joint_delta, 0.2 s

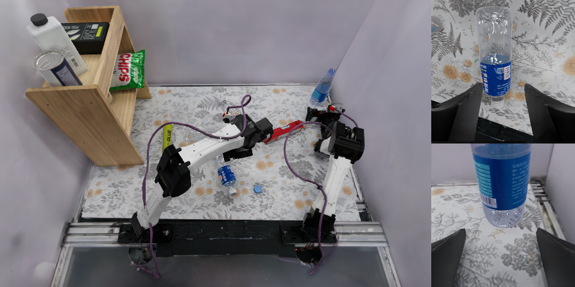R joints -22 148 72 82 -20 4, 579 -466 34, 99 -1 10, -1 -100 -2, 89. L joints -58 126 123 -86 -27 -72, 265 -25 138, 39 23 -89, 29 -95 -12, 56. Camera -167 29 961, 51 1 -86, 0 -100 -1

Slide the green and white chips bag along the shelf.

R495470488514496503501 L552462440541310715499
